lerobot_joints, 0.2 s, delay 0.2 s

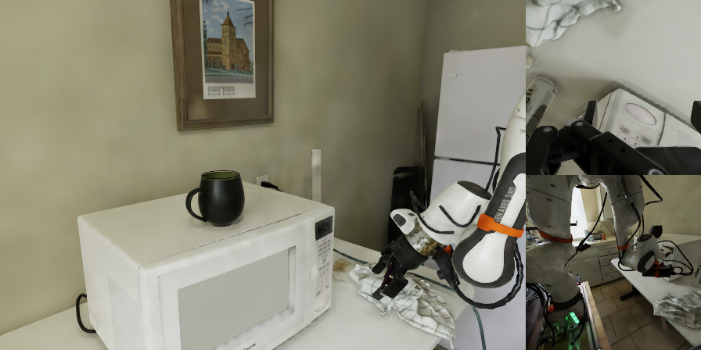R joints -25 20 10 -144 -24 200 -24, 579 -74 121, 57 3 -82, -43 86 -27, 88. Camera 232 736 595, 65 -73 -22, -74 -67 -1
{"j1.pos": -24.8, "j2.pos": 20.3, "j3.pos": 9.7, "j4.pos": -144.3, "j5.pos": -23.8, "j6.pos": 200.3, "j7.pos": -23.7, "grip.pos": 100}

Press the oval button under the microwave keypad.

{"j1.pos": -29.2, "j2.pos": 30.7, "j3.pos": 14.6, "j4.pos": -139.7, "j5.pos": -28.8, "j6.pos": 210.6, "j7.pos": -22.7, "grip.pos": 100}
